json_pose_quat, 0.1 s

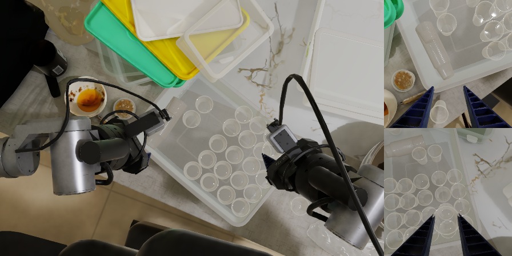R 317 -131 123, 31 46 -83, 83 -56 0, 40. L 255 154 97, 26 -26 -93, -69 -72 1, 53. Camera 191 19 965, 15 4 -99, 26 -96 0
{"right": {"position": [0.317, -0.131, 0.123], "rotation": [0.137, -0.847, -0.446, -0.256], "gripper": 0.040}, "left": {"position": [0.255, 0.154, 0.097], "rotation": [0.074, 0.912, -0.366, 0.170], "gripper": 0.053}}

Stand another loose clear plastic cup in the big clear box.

{"right": {"position": [0.352, -0.072, 0.122], "rotation": [0.130, -0.853, -0.432, -0.261], "gripper": 0.035}, "left": {"position": [0.225, 0.204, 0.091], "rotation": [0.059, 0.866, -0.486, 0.103], "gripper": 0.054}}
